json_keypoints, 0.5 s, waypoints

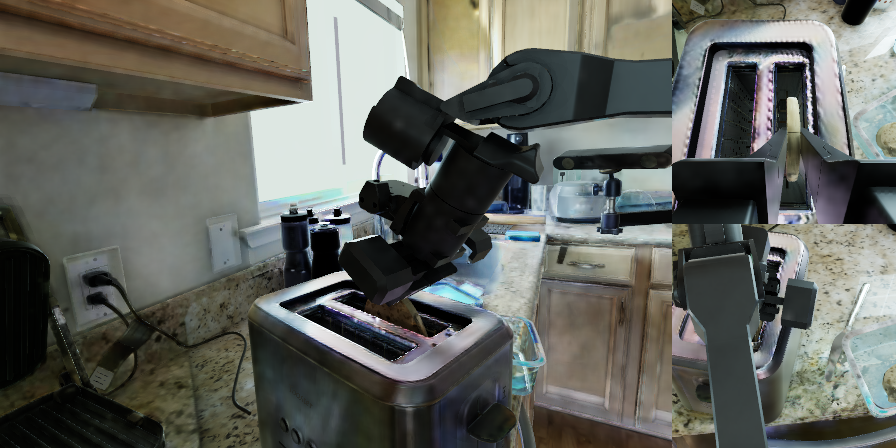R 532 -6 208, 54 -19 -82, -32 -95 1, 10. Camera 376 365 367, 52 -84 -18, -85 -52 -6
{"arm": {"points": [467.5, 16.4, 306.4, 537.0, 7.9, 207.8, 527.3, -20.7, 208.1]}}

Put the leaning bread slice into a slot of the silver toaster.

{"arm": {"points": [469.4, 16.9, 298.8, 538.0, 8.1, 199.6, 528.7, -19.7, 200.0]}}
